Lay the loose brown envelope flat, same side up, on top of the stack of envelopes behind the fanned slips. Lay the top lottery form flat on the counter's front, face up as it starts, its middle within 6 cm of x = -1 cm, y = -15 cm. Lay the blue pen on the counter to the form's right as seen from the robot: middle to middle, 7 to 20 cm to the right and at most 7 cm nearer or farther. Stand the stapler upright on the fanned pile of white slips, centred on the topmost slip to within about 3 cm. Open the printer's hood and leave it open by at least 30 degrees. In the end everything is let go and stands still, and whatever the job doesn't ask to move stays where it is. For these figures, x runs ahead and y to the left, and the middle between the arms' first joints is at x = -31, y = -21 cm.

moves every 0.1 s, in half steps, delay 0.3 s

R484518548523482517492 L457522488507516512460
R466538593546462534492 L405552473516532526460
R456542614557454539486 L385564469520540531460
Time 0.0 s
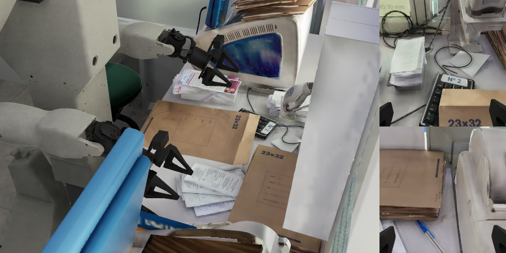C539 R495704439587534464464496407089e347696500 L535708556586538467464499407090e384694610

R451544607553456540491 L384574474522540532460
R455544606553456540486 L409574471520536527461
R457540605552456539492e466444219 L429574468516532522477
R449548625562446548486e490420155 L448576463513530519500
R429566656578432563491e529400122 L459582462514528516500
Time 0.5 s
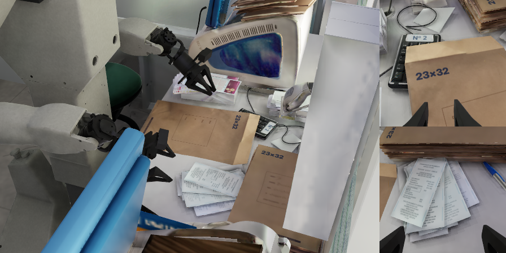C539 R486714465575564515491532406067e343694490 L513722550564561453440501420003e383690623

R410580686594420577486e575384103 L477550478510518509500
R389592706605410590492e628374094 L489518493504506505500
R370602717613400602486e683364096 L491502499
R351612722622392613491e743360108 L489504498
R351606675605404609500e725364153 L489506500
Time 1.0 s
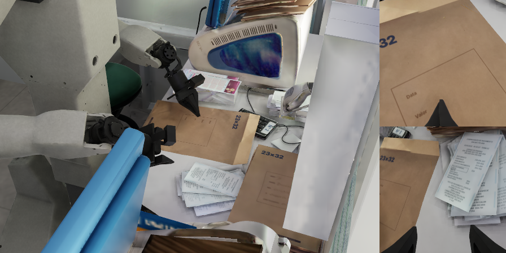C539 R486716483565563544508552415043e344691465 L506735542549570448426501432000e390690632

R354604625589418604500e703370197 L489506500
R358600579574432599500e677376236 L491504499
R367596538559446592500e650382274 L494504500
R384586504544458582500e624390306
R405574477534470571500e599400339
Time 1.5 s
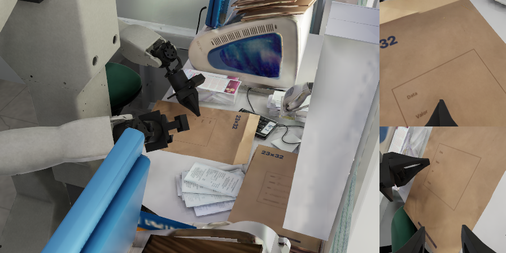C539 R482719511536552577523575438033e358687440 L506735542549570448426501432000e390690632

R426562459523480558500e578414370
R448548451514488544500e556430403
R473532448506496530500e538448433
R499516456500500513500e521470463
R514502474
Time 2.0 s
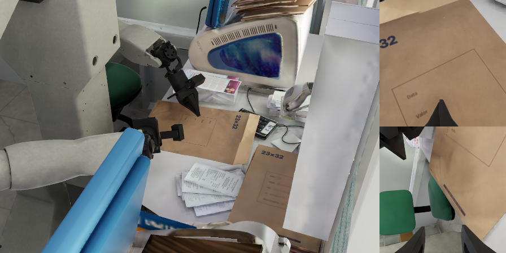C539 R467728517505542591508590458033e370679422 L506735542549570448426501432000e390690632

R509500490
R506498498
R505498496
R503500497
R503500497
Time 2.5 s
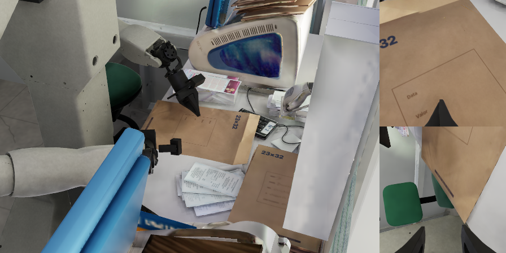C539 R467730511502543590503590457033e374674415 L506735542549570448426501432000e391691631

hold
L514524493
L528548488
Re521478475 L517554494
Re526472467 L511530494
R505498492 L491518499
R515494484 L480524503
R461508514504510492500e485464471 L469522509
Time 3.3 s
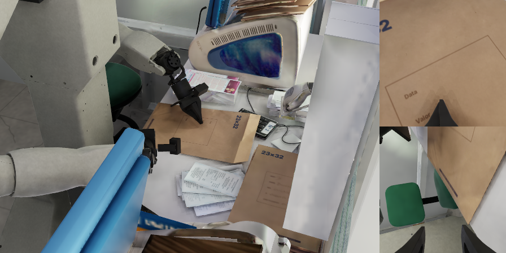C539 R465731513501541591502591459033e374673414 L509743542548571449426501432000e393692631

R407522538509516488500e449452470 L460524512
R372528535509514488500 L442524517
R384526527507518489500 L429524521504502505500
R422518520505512496500 L447524517504502505500
R425520523512510493500 L445524518505500507500
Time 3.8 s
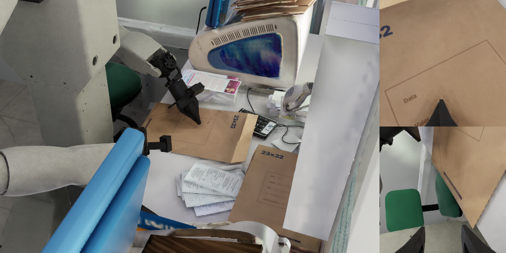C539 R457731516515537592508592461033e370666409 L505743543551568447427502432000e388689632

R426528525518514485500 L437522521505500507500
R434556517529516481500 L429522521504500505500
R433584516541510485500 L433522520504502505500
R467566510524508491500 L455486516505502507500
R493526511506504498500e494522524 L474450511502502506500
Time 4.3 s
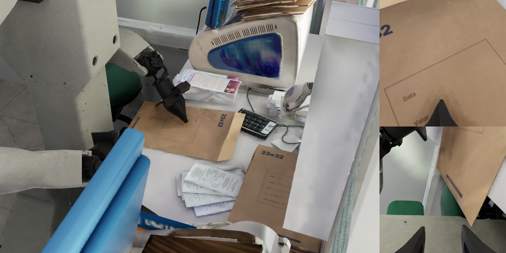C539 R440736520530520593517595474033e358664411 L493744546551567447427502432000e380683636

R506488506e497502503 L482418526497522499500e523456587
R499496498 L480404544494540494500e552432637
R489502504 L473402572495556493500e574402675
R490502502 L464390583493564492500e581376683
L468376588489564493514e571364668
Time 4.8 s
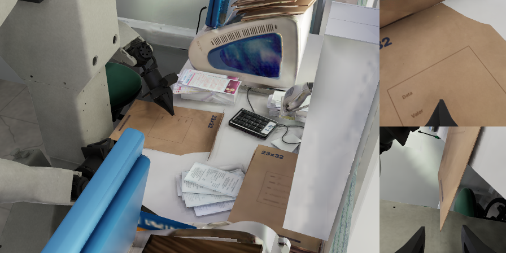C539 R438744521534508594521596484033e355669418 L486735548546569443423499436000e375676643

L476368598487562492509e511392602
L502370612484548491526e461438527
L528384618484528491518e437484472
L519430576488510496511e445504460
L506472534493500498500e468506471
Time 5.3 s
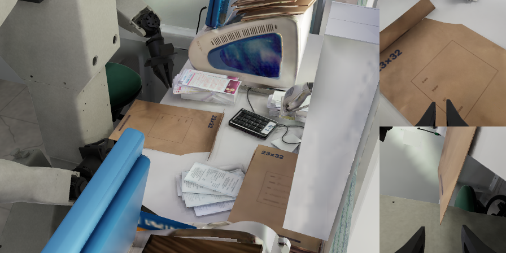C539 R436745522533509594520597484033e355669417 L484714567525563426405501469016e382661665

L497496503
hold
hold
hold
R505502515
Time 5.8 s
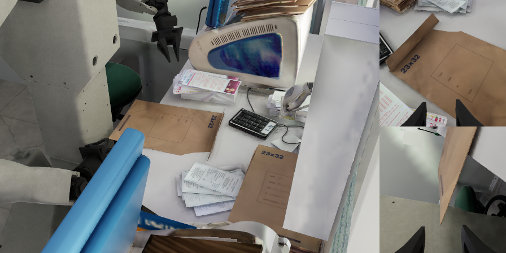C539 R436745522533509594520597484033e355669417 L487705577523558422404501472027e375659662

R512504528500502500500
R517502534
R519500542502504499500
R519500540
R516502539502504499500
R507498525507502508467
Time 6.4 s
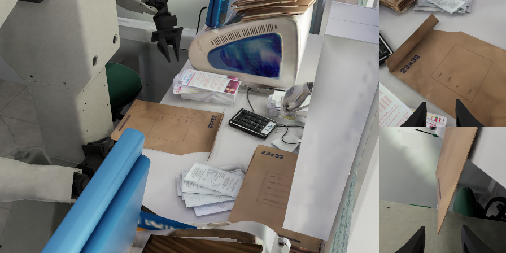C539 R438746527535510593519597483033e356672420 L487705577523558422404501472027e375659662

R502494512512502515467
R499492503512500515481
R497492499509500512500
R498480501509500512500
R500470500510502511500
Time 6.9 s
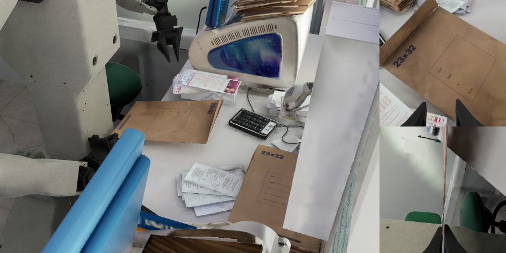C539 R441744532537506593514598488002e356675423 L487705577523558422404501472027e375659662

R509442484509504507499e480478486
R513424470508504505499
R517410464508508504499
R522412467505510502499
R518444479503506501499
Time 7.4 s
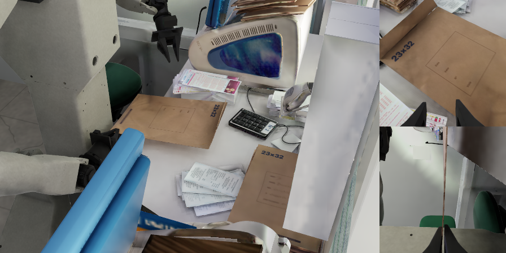C539 R444733529539501592504600497002e355672421 L487705577523558422404501472027e375659662

R501480496
R494504502
R495502504
R497500503
R497500503
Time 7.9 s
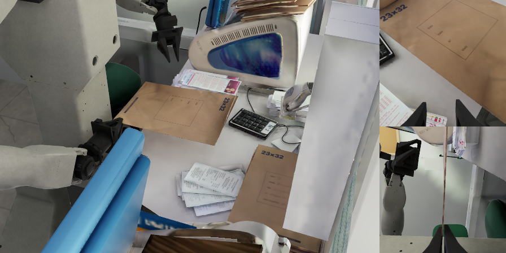C539 R447722524543500590503600498002e353665415 L487705577523558422404501472027e375659662

hold
hold
hold
hold
hold
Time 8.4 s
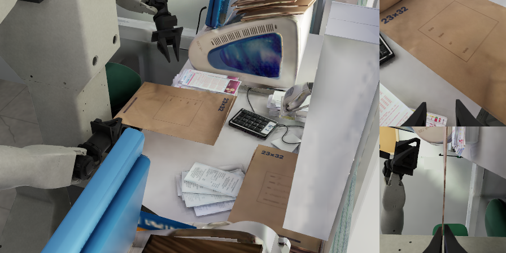C539 R447722524543500590503600498002e352667417 L487705577523558422404501472027e375659662

R553500487500524500499
R604500477500548500499
R632498471501560497499
R626496478502556499499
R622498479503556501499e490570589
R618496479502554499499e494572600
R579498489504538499499e497552575
R578500491504536501499e508552576
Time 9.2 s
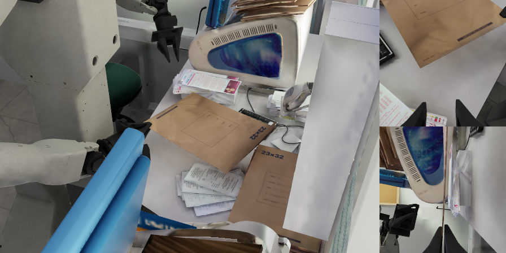C539 R476723517578501563502600496002e352676427 L487705577523558422404501472027e375659662

R559500492503528501499
R573500478500534500499
R557498488500526500499
R571498485502532499499
R563494486501526497499
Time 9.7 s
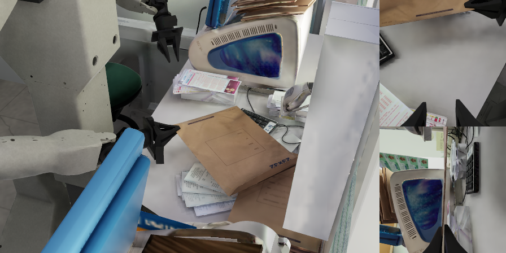C539 R493723513593501536501600497002e353688444 L487705577523558422404501472027e375659662

R574494482501532497499
R564494488499526498499e530534570
R574494482500532500499e539536584
R564494490502528499499
R572494489501530497499
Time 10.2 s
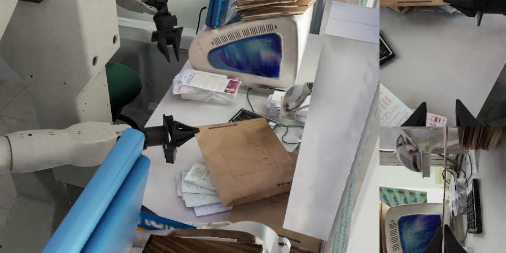C539 R509724509599501512499600496002e359696459 L487705577523558422404501472027e375659662

R565492487501526497499
R574496480502532499499
R558494485501524497499
R578496487501530497499
R554494491500522500499e553512553 Le503500501
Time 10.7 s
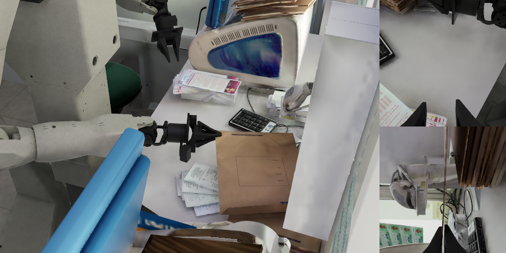C539 R524724505599501487499600496002e370702475 L487705577523558422404501472027e375659662

R556506484500520500499e554508555
R535496496501510496499e537504519 Le502500499
R538512495502512499499
R543514491501510497499
R532514484500508500499e536502512 Le502502499
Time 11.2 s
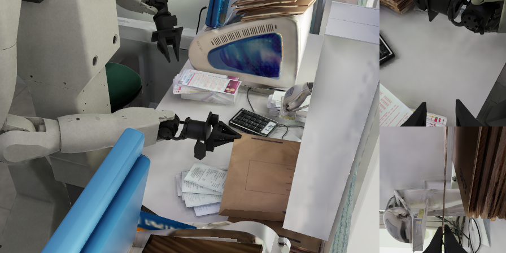C539 R537724503595500470499600498002e382705487 L487705577523558422404501473027e375659662

R535506496501508497499
R521504499501504496524
R513512500502502499524
R504500499500500500518
R502500495
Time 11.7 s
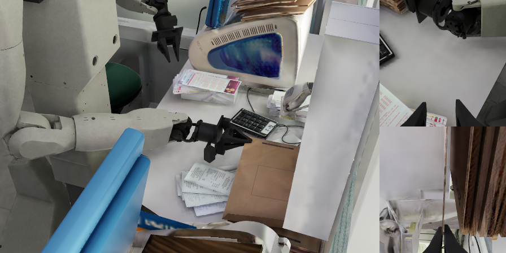C539 R544727502594498465501600497004e390706491 L487705577523558422404501473027e375659662

R501502496
R501502496
R501502496
R501500496
hold
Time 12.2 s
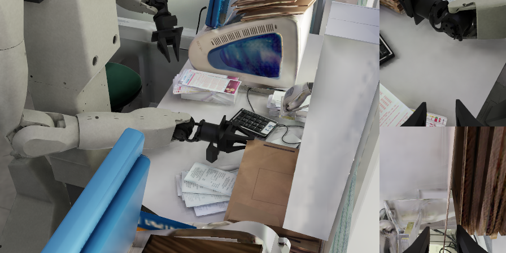C539 R545728502593498464501600498024e391706493 L487705577523558422404501473027e375659662

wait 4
Re504500488 Le503500501
R466502517500498500500
R466500517e477500477 Le502502499
R476502509e489500470 Le502502499
R457512522501496504500
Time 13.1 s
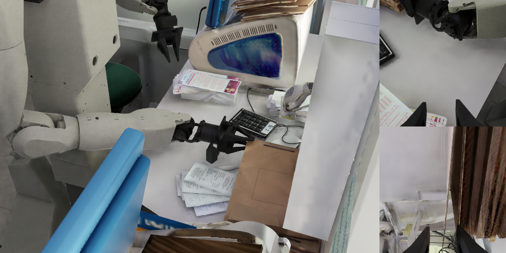C539 R544727502594498465501600498024e390706491 L487705577523558422404501473027e375659662

R456502548501472502500
R464496577500446500500
R469508592499432503505
R478508580497432503505
R486498578499430503506
